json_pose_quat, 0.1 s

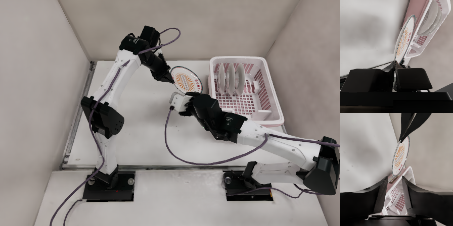R 295 -56 253, 84 37 -40, 52 -32 79, 41. L 381 33 265, 23 -52 -82, 24 -79 57, 4. Camera -104 39 843, 48 0 -88, -1 -100 -1
{"right": {"position": [0.295, -0.056, 0.253], "rotation": [0.169, 0.625, 0.558, 0.519], "gripper": 0.041}, "left": {"position": [0.381, 0.033, 0.265], "rotation": [0.289, 0.943, 0.150, 0.074], "gripper": 0.004}}

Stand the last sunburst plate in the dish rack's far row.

{"right": {"position": [0.296, -0.057, 0.250], "rotation": [0.171, 0.628, 0.558, 0.514], "gripper": 0.042}, "left": {"position": [0.382, 0.032, 0.264], "rotation": [0.291, 0.942, 0.147, 0.076], "gripper": 0.000}}
